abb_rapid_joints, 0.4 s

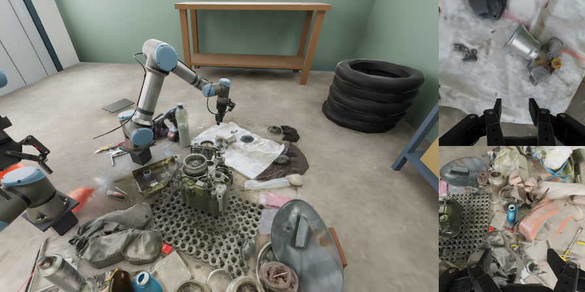R joints -73 -55 -112 -78 84 15, 374 -328 547, 47 1 -88, 0 -100 -1, 87. L joints -26 -119 -102 -54 94 61, 357 739 145, -8 -6 -99, 5 -100 6, 47. Camera 932 -418 926, -35 71 -61, 90 45 0
T_ROB_R: MoveAbsJ [-73.5,-54.6,-111.9,-77.7,84.0,15.3], vmax, fine, tool0;
T_ROB_R: g_MoveTo 87.0;
T_ROB_L: MoveAbsJ [-26.2,-118.8,-101.9,-54.5,94.3,60.8], vmax, fine, tool0;
T_ROB_L: g_MoveTo 46.9;

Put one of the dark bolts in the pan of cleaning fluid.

T_ROB_L: MoveAbsJ [-24.4,-135.0,-81.6,-60.0,93.0,54.7], vmax, fine, tool0;
T_ROB_L: g_MoveTo 46.5;
